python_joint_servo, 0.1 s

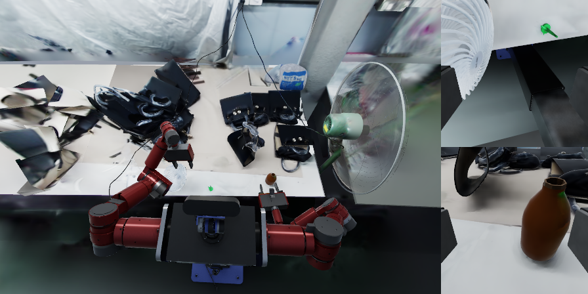R joints 143 -55 -53 114 -45 -99 -50, 335 -291 110, 94 13 -33, 14 -99 1, 78. L joints -133 -108 120 -84 -38 132 -54, 386 197 250, -29 -19 -94, -3 -98 21, 78. Camera -104 -33 1424, 46 2 -89, 5 -100 0
right.servo_j([2.489, -0.968, -0.917, 1.998, -0.782, -1.728, -0.868])
right.gripper.move(0.078)
left.servo_j([-2.325, -1.877, 2.096, -1.465, -0.665, 2.296, -0.947])
left.gripper.move(0.078)

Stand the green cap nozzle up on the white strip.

left.servo_j([-2.405, -1.813, 2.053, -1.390, -0.765, 2.297, -0.852])
left.gripper.move(0.077)
